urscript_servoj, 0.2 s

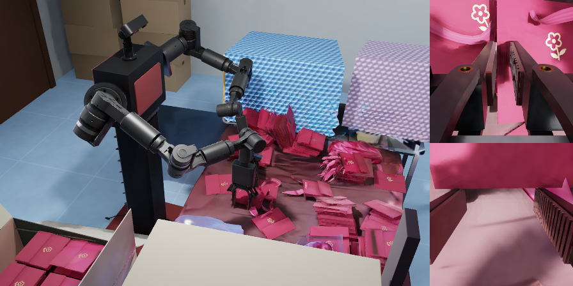R joints -30 69 49 -64 58 94 -36, 507 -156 25, 0 -2 -100, 100 -6 0, 63. L joints 8 81 -6 -72 -61 63 -91, 532 -14 43, 34 -20 -92, -7 -98 18, 13. Camera 866 -1473 1280, -28 77 -56, 94 34 0
servoj([-0.5261, 1.2028, 0.8503, -1.1223, 1.0109, 1.6463, -0.6325]) # right
rq_move(68) # right
servoj([0.1455, 1.4123, -0.1010, -1.2500, -1.0654, 1.1019, -1.5842]) # left
rq_move(217) # left

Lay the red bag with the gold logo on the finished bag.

servoj([-0.4989, 1.2407, 0.8524, -1.0542, 0.9979, 1.6319, -0.6793]) # right
rq_move(66) # right
servoj([0.1552, 1.3893, -0.1042, -1.2667, -1.0568, 1.1064, -1.6046]) # left
rq_move(221) # left
